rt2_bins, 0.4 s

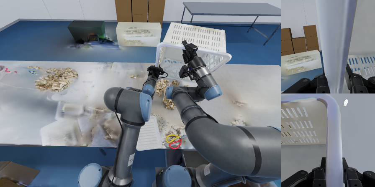R 567 -254 597, 86 37 34, -39 6 92, 25. L 769 -160 307, 96 -29 0, -29 -95 -9, 28. Camera -67 -30 923, 65 1 -76, 2 -100 1

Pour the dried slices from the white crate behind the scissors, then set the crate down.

0 127 128 161 128 127 128 255 128 128 161 127 127 128 254
